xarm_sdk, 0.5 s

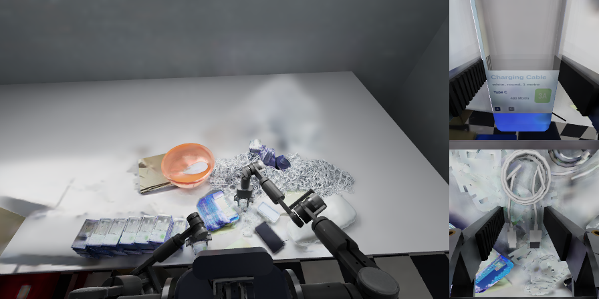R 592 -123 22, 0 0 -100, -17 -99 0, 47. L 370 137 8, 0 0 -100, 18 -98 0, 69. Camera -88 20 1280, 67 -3 -74, -6 -100 -1
right.set_servo_cartesian([592.1, -123.3, 22.1, 179.9, -0.1, -9.9])
right.set_gripper_position(539)
left.set_servo_cartesian([370.2, 137.0, 8.4, 180.0, -0.2, 10.7])
left.set_gripper_position(782)

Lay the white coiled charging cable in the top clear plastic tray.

right.set_servo_cartesian([591.9, -123.2, 22.4, 179.9, -0.1, -9.9])
right.set_gripper_position(562)
left.set_servo_cartesian([370.1, 137.0, 8.4, 180.0, -0.2, 10.7])
left.set_gripper_position(850)
